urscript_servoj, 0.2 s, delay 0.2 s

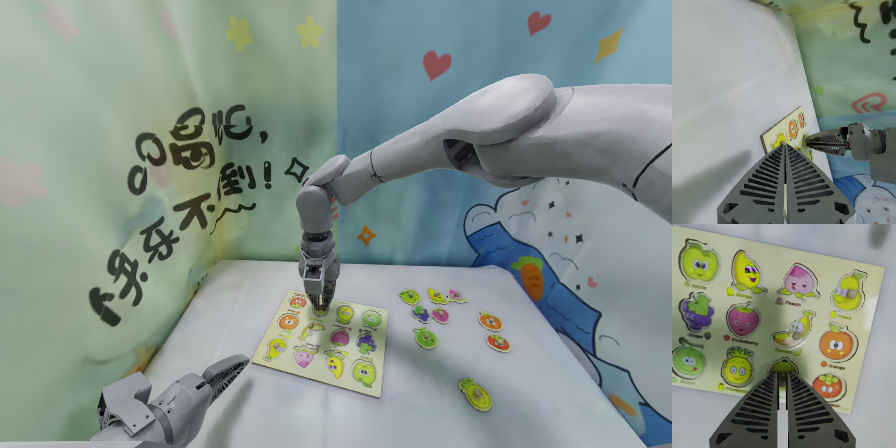R joints 31 1 -129 -69 13 23 57, 334 66 24, 0 0 -100, 8 100 0, 11. L joints 135 -3 -34 -147 -102 47 14, 156 220 69, 80 -34 -50, 38 -35 85, 0. Base. Camera -119 25 584, 84 0 -54, 0 -100 0
servoj([0.5422, 0.0218, -2.2453, -1.2038, 0.2278, 0.3987, 0.9891]) # right
rq_move(232) # right
servoj([2.3608, -0.0559, -0.5872, -2.5582, -1.7726, 0.8161, 0.2523]) # left
rq_move(255) # left
set_base([0.000, 0.000, 0.0000])

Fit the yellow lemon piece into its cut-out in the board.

servoj([0.5396, 0.0241, -2.2453, -1.2009, 0.2232, 0.4056, 0.9867]) # right
rq_move(183) # right
